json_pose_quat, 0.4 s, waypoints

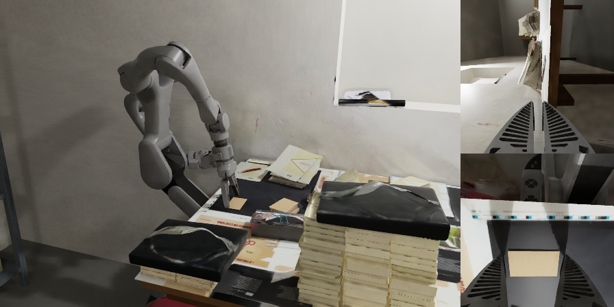R 418 -162 19, 20 0 -98, 0 100 0, 111. L 261 240 24, 98 19 -1, -1 0 -100, 16. Camera 958 -1667 806, -32 88 -34, 94 34 0
{"right": {"position": [0.418, -0.162, 0.019], "rotation": [0.099, -0.002, 0.995, 0.002], "gripper": 0.111}, "left": {"position": [0.261, 0.240, 0.024], "rotation": [0.544, -0.549, 0.452, -0.446], "gripper": 0.016}}

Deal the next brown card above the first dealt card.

{"right": {"position": [0.419, -0.163, 0.040], "rotation": [0.100, -0.001, 0.995, 0.001], "gripper": 0.114}, "left": {"gripper": 0.018}}
